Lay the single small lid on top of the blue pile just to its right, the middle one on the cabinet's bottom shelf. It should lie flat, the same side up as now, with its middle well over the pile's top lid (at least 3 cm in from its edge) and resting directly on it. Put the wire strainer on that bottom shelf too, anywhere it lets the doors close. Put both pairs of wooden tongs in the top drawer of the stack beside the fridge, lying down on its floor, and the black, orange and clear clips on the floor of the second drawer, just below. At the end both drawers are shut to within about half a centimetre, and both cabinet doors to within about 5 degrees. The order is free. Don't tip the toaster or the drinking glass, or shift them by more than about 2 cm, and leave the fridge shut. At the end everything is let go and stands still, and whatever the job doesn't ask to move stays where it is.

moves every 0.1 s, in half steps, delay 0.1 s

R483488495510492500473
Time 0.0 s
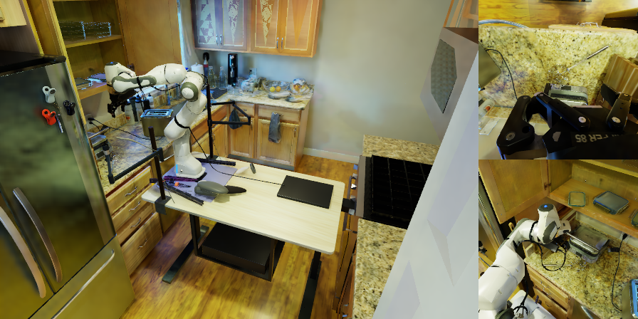C530 R299678692486598515466509406083e428620668

R466476490518486501473
R442460484531476503475
R425446481539470503484
R415440479541468503493
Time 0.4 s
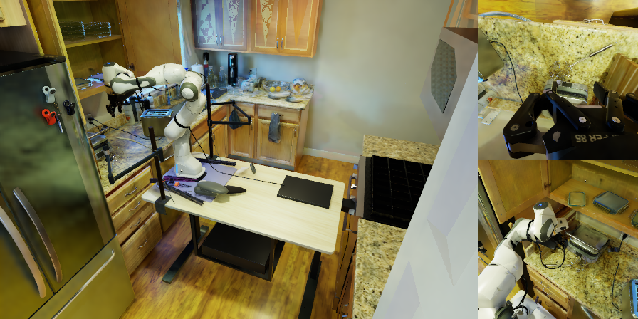C530 R297676691485597521470515406062e427620667

R411438480543466500500
R409436482543466500500
R408436484543466500500
R406434485543466500500
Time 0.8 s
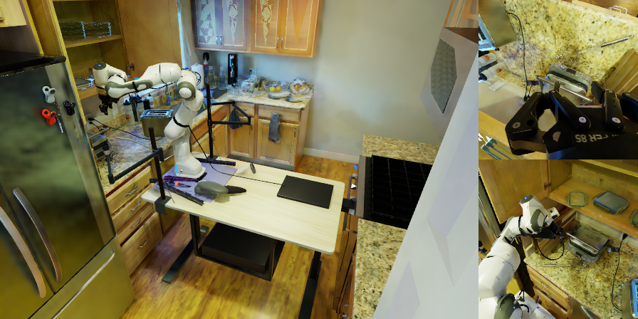C530 R285668686477589540486538409055e420617667

R406434486543466500500
R404432485541466501500
R403432483541466501500
R403432483541466501500
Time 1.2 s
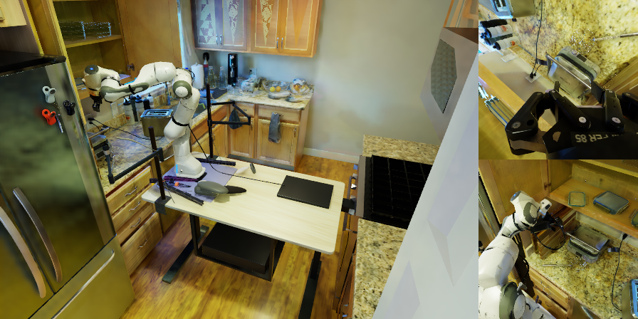C530 R274660683469578554499557418055e413616667

R403430481543466500500
R403430479543466500500
R403428479543466500500
R400428477543466500500
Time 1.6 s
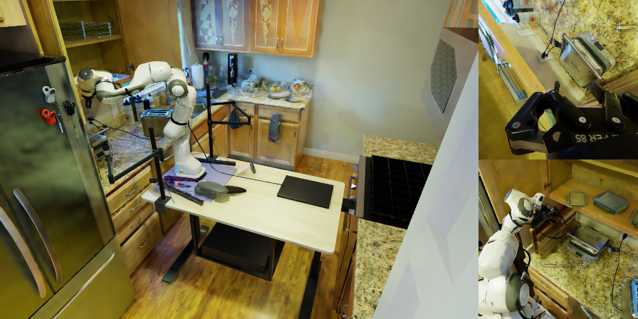C530 R262651680458565564511573433055e406615667

R398426478541466501500
R398426476540466499500
R396426474540466499500
R402428475538468499500
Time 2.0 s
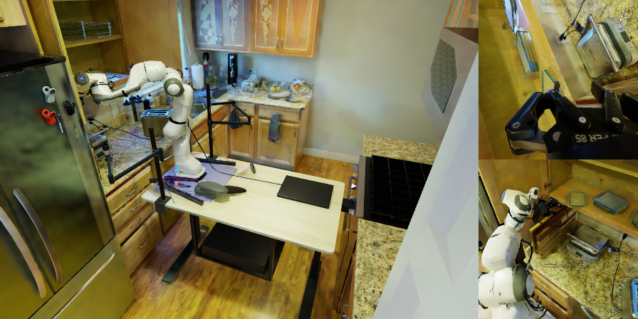C530 R249641676447550569520586453055e398614668

R406432476535470500500
R432452484524478498500
R456468492514486498500
R473478497506492499500
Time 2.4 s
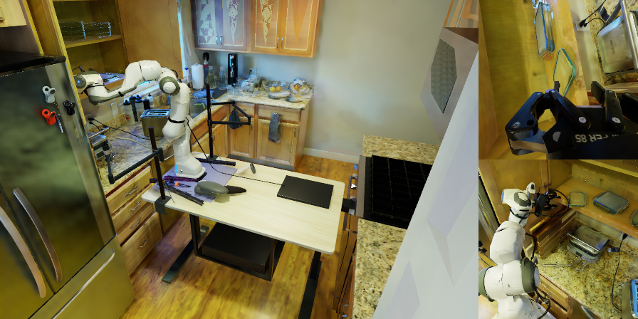C530 R239634673438539569524592470055e392614671

R483482497504494499500
R487482498
R487484498
R490488500
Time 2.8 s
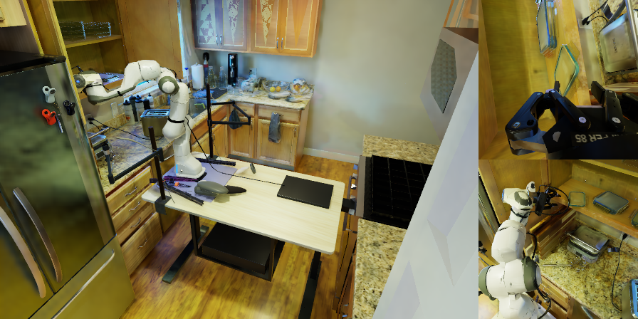C530 R237633673437538568525593472055e390614671

R492492501
R494498501
hold
hold
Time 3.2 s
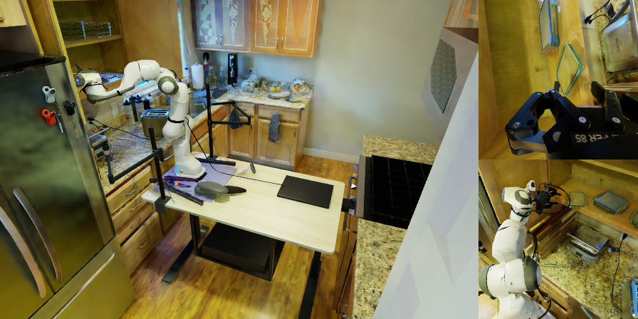C530 R236632673436537567526593473055e389614671

hold
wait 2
R496516513508496509494
R492532526513492516494
R486556545520490523500
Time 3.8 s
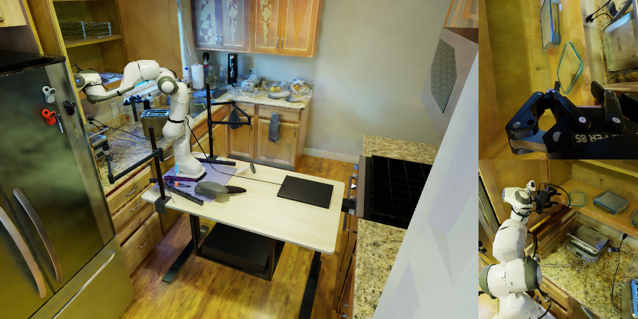C530 R234632673435535567525594475051e389614672

R487572561523490528500
R499558553516494523500
R505550548514494522500
R505536542512494520500
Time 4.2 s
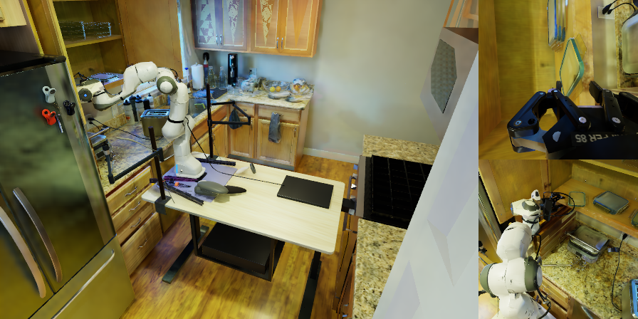C530 R229641679428521566517598487049e389614672

R510520531509496517500
R506520531507498515500
R501518530507498515500
R497518529506498513500
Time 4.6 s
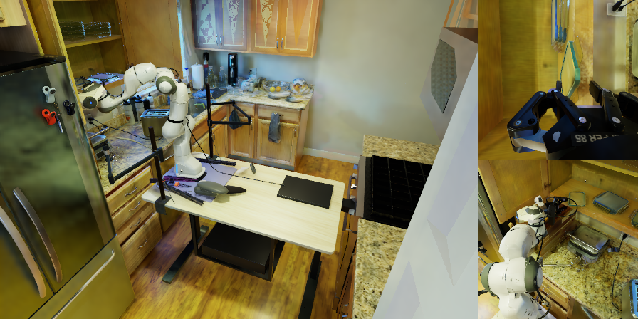C530 R227644683425513565511599493049e388614672

R500518520502498510500
R497518517499500508500
R496512513499500508500
R494512513499500508500
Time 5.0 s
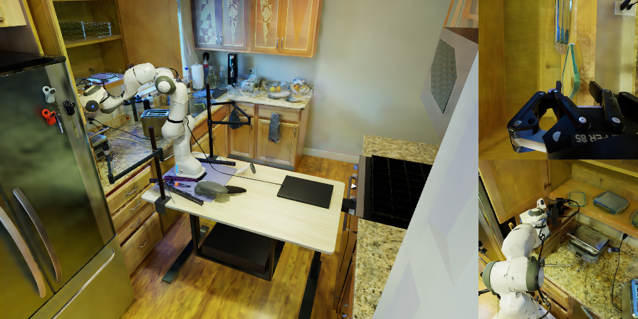C530 R226645687424507564507600497049e387614673

R495512515499500508500
R493512518499500506500
R493510518499502506500
R496508513499502506500
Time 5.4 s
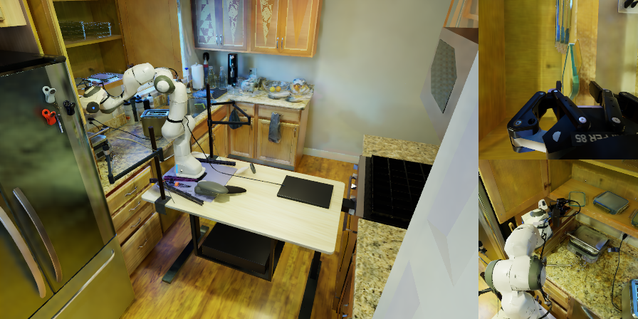C530 R224647689423505563505600499049e385614674

R499504506497502507500
R503502504497502507460
R503498504497502507460
R505498503497502507460
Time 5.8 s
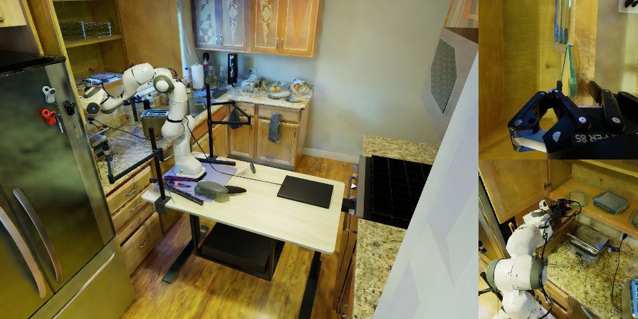C530 R223648690423505563505600499047e384614675

R505498503497502507462
R505500503499502504471
R504504501498502502479
R504510501498502500486
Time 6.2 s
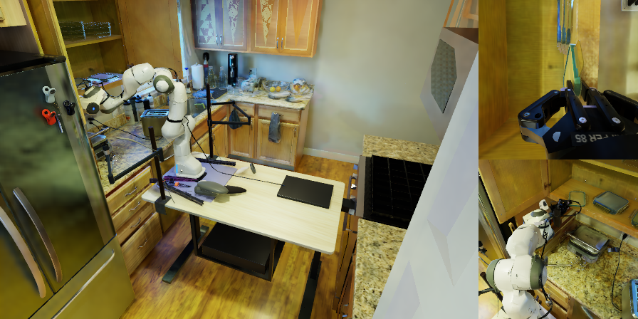C530 R223646690423503563502600499014e384614675

R504510501498502498486
R504510501500502498486
R504510501
R504510501
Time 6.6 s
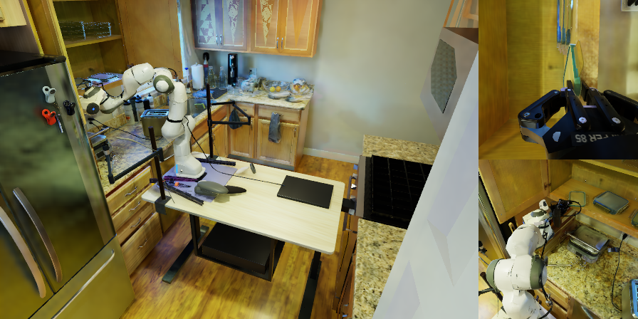C530 R223646690423502564502600498013e384614675

R502510500
R502510500
R502510500
R502510500
R502510500
R502510500
R502510500
R502510500
R502510500
R502510500
R502480500
R502450502
R504422513
R505396526
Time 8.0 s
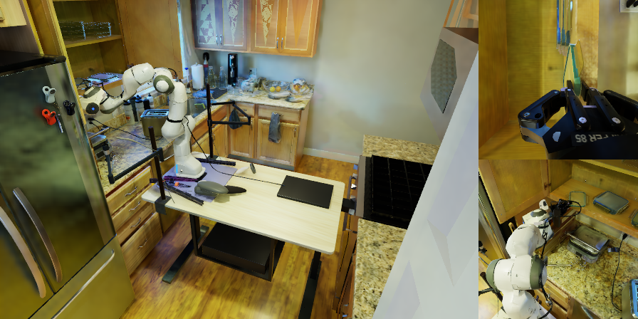C530 R224646690424504565502600497013e385614675

R507392550
R510402567502496500490
R512420579
R514436587
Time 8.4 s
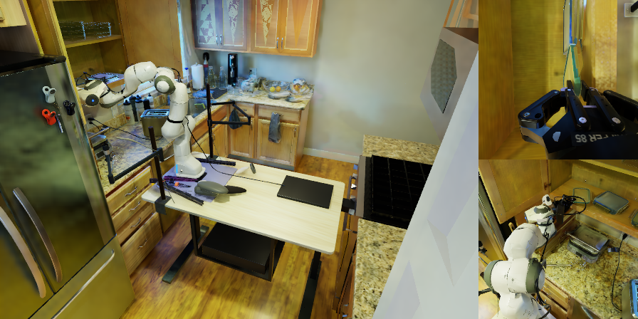C530 R225637698424505565503600495013e388614674

R514446589504496497490
R516450589504494497490
R513454563506494499490
R515454562508494499490
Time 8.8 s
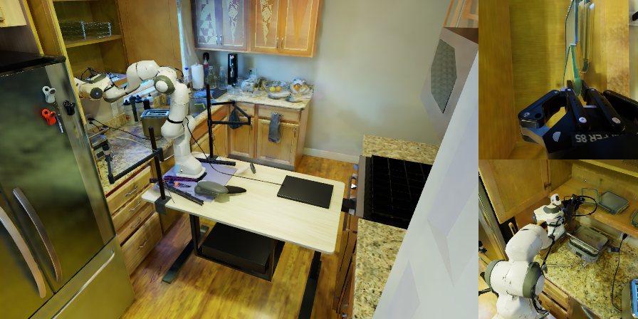C530 R226634712425507565504600493013e389613675

R516454566508494499490
R516452578508494499490
R515454562508494501490
R514454565508494501490
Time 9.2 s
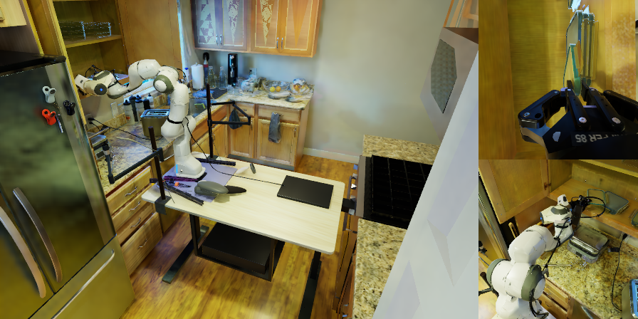C530 R228633723425509565505600492013e390613676

R512452567508494501490
R511452571506494501490
R509456570504494501490
R505462560504494501490
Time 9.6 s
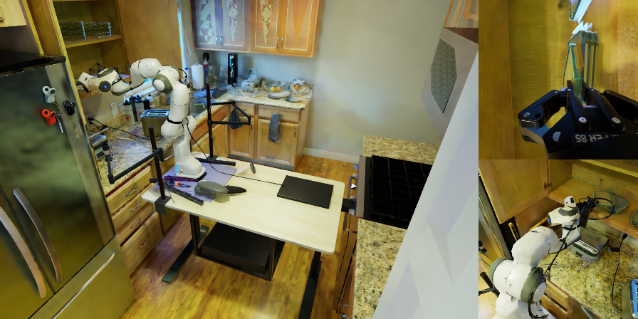C530 R230632733425509565506600493013e390613677

R499464537504492501490
R492474526502492500490
R489482518500492498490
R490482514500494498490
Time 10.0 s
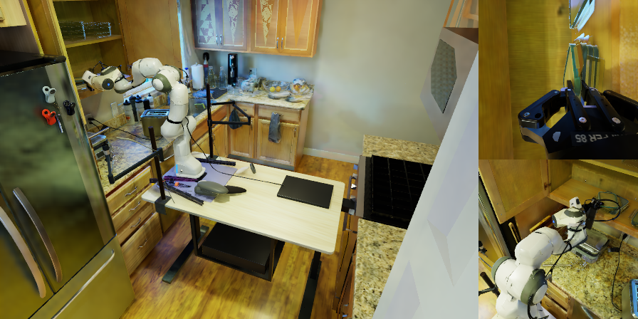C530 R232632741425510565507599492013e390613679

R488484512499494496540
R487484508499494494540
R487486506499494492540
R489482506499494494538
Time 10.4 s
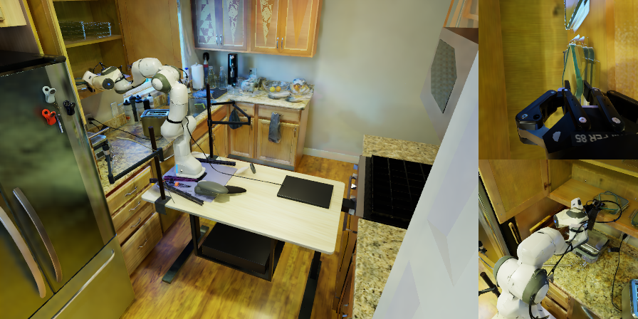C530 R231635743425514565509599490026e389613680

R487478506499494492529
R487478506499494492521
R485478507498492490512
R483478509496492489500
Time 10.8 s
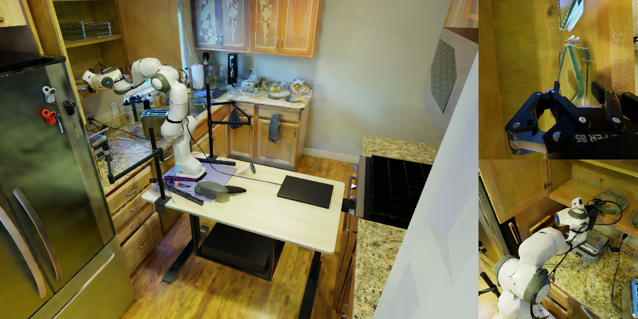C530 R231637743426519565513598486058e388613681

R485476507499492492500
R485472507501492496500
R486468502504492497500
R488468502506492499500
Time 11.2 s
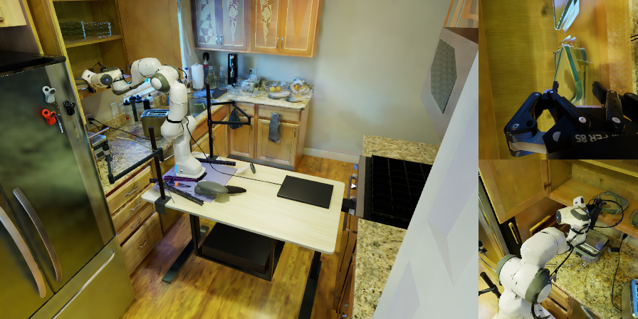C530 R230638744427524564516597483059e387613682

R490466500506494499500
R490466500506494501500
R490470502504494501500
R492480501
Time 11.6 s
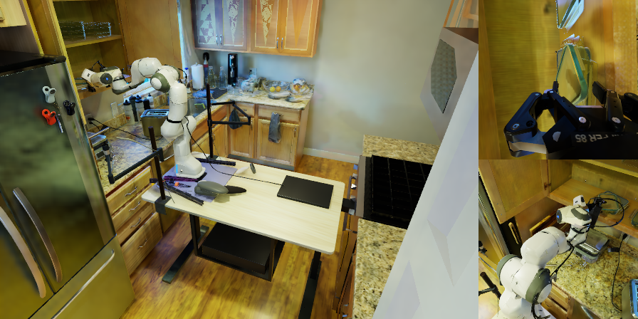C530 R230636744426523563517597485059e387613682

R496492503
hold
hold
hold
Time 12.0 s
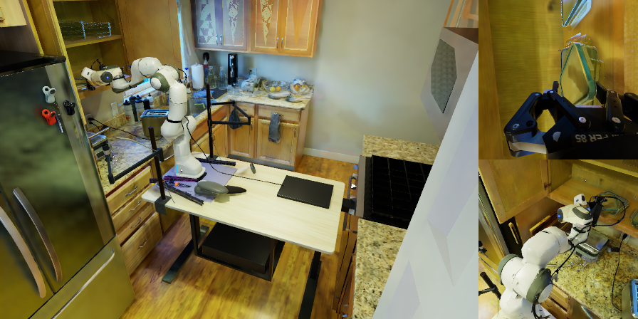C530 R229634744424522562517598486059e387613683

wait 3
R521500490
R537500481
R551492477502500502500
R565486476505500503500
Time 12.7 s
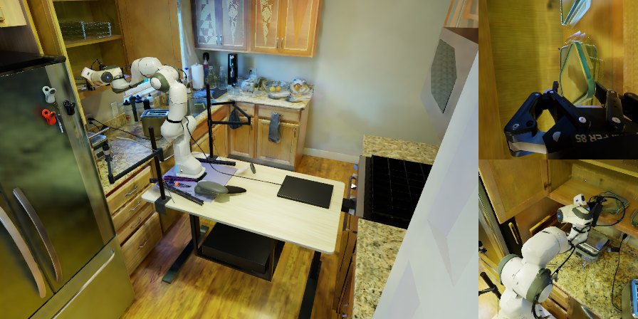C530 R229634743424522561517597486059e387613682

R558476483505498507500
R545470492508496511500
R525476502506498509500
R510486508503498508500
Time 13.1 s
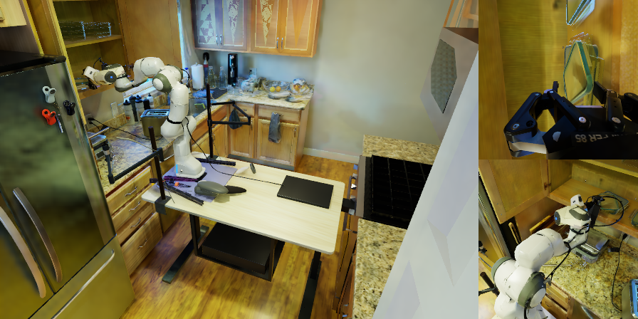C530 R233631740422519559516598489059e391613679

R496496511
R486496513
R478496514
R474496515
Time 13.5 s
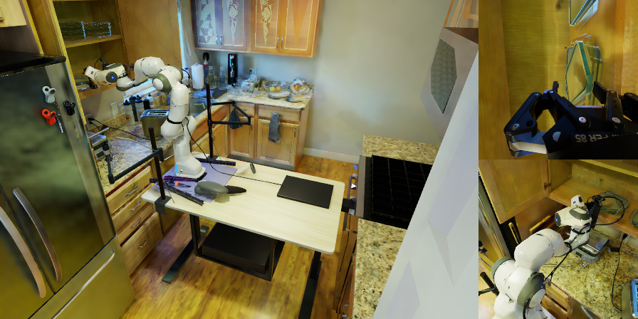C530 R234629741421517559514599490059e391613679

R474496515
R476494512
R475494511
R475494511
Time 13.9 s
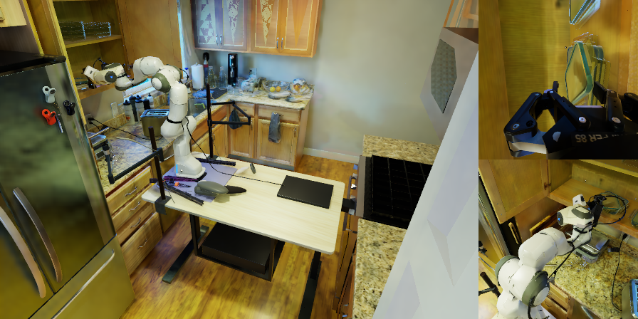C530 R231630743421518558514598490059e389613681

R481494507
R487494506
R491494504
R494492503
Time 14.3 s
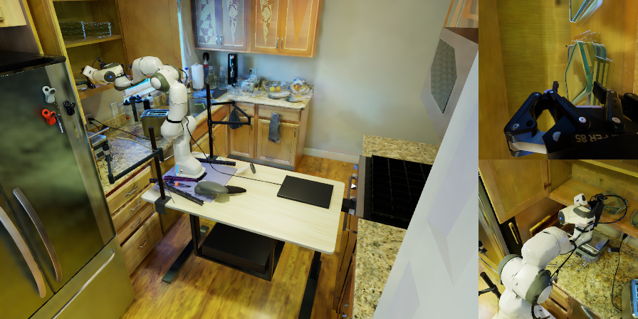C530 R229630744420518558514598489059e387613683

R496494503
R498496502
hold
hold
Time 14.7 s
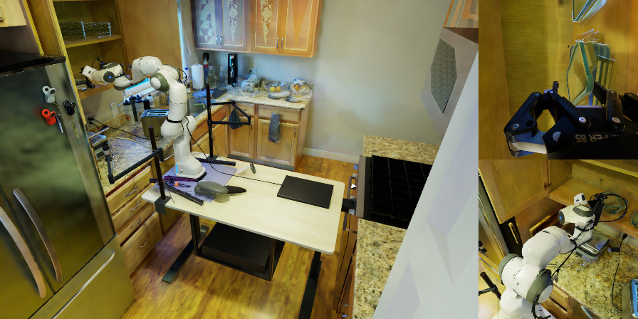C530 R228629744421516559513599491059e387613683

hold
hold
R509510494
R516520487
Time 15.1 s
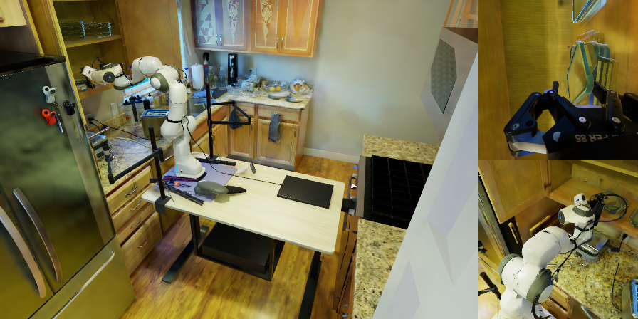C530 R228629744421516559512599490059e387613683

R537524469
R559524457
R579530443494506503472
R593534432489510508472
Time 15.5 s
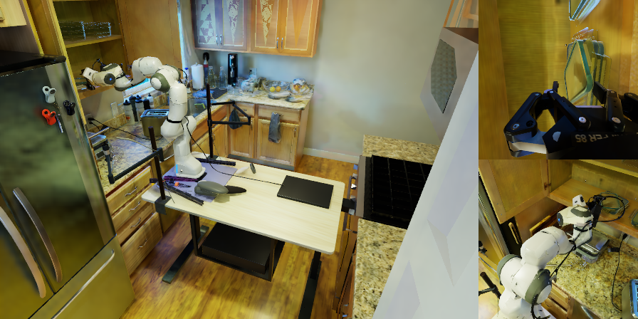C530 R230631741420516558512599490058e388613681

R592536435488514510474
R588550437482520513484
R585562442477526516493
R571560455477524516500
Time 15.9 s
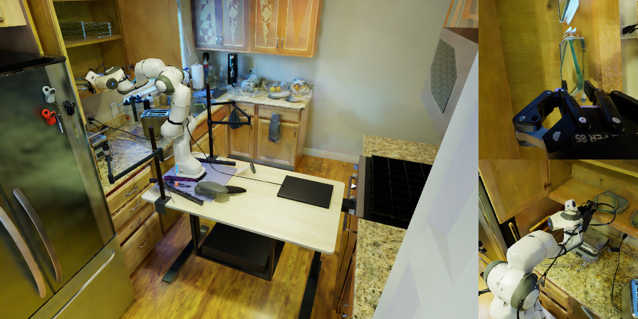C530 R238636732422515561506598482031e396613673

R567568455475524517500
R564574458473526517500
R558570463474524515500
R556578461472524515500
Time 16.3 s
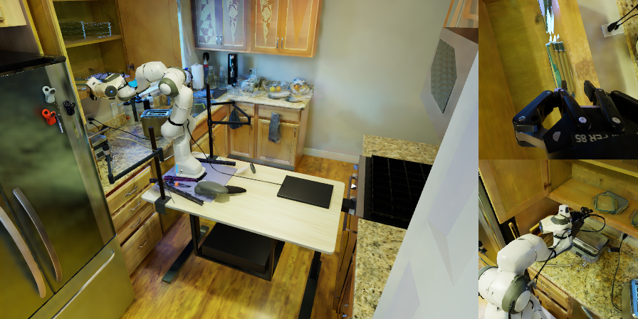C530 R243645725428516567494595471032e401614668

R556582461471524517500
R553580466472524515500
R552584464472526515500
R550588464472526515500
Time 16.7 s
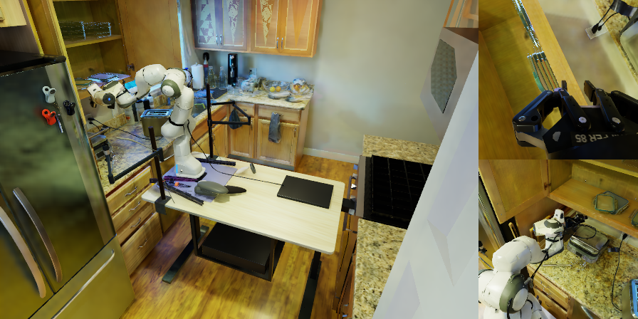C530 R247655719433519572482590459032e402615665

R549584465474524515500
R547590465472524515500
R543596466472524515500
R539596469472524513500
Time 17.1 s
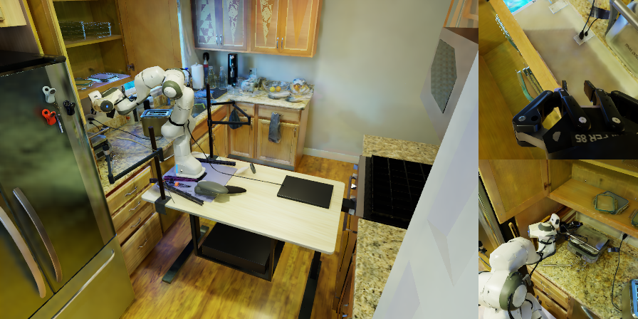C530 R251666713439523576469582451032e402615664

R539600467470524514500
R537602467470526512500
R537598467472524511500
R536600465472526511500
